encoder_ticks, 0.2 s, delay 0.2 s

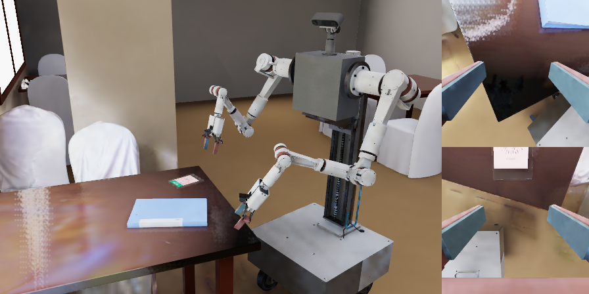R joints 112 -71 -82 -117 21 125 2, 447 -405 121, 26 -1 -96, 0 -100 0, 78. L joints -119 -87 119 -83 -30 78 7, 724 164 73, 31 -44 -85, -64 -75 16, 78. Torso joints 558. Base. Camera 1575 1204 864, -56 -75 -34, -80 60 0
3328,1238,1109,720,2288,3468,2074,78,692,1057,3399,1100,1704,2937,2133,78,558,0,0,2048

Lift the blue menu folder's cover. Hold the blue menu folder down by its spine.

3328,1238,1109,720,2288,3468,2074,78,669,1048,3461,1218,1638,2706,2233,78,558,0,0,2048
